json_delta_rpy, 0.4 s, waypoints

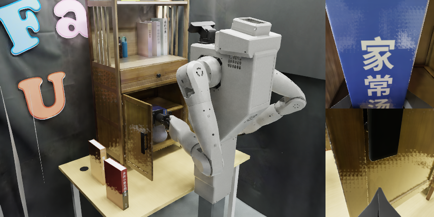R 258 -282 205, 56 82 -8, 83 -56 0, 0. L 466 100 390, 100 -4 -3, -3 0 -100, 36. Camera -914 1177 1067, 71 -61 -34, -65 -76 0

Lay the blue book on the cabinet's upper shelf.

{"right": {"position": {"x": 2.0, "y": -2.2, "z": 1.3}, "rotation": {"roll": -0.1, "pitch": 0.0, "yaw": -0.2}}, "left": {"position": {"x": 17.1, "y": 2.3, "z": 6.1}, "rotation": {"roll": -0.2, "pitch": -1.7, "yaw": 4.0}, "grip": 0.00}}
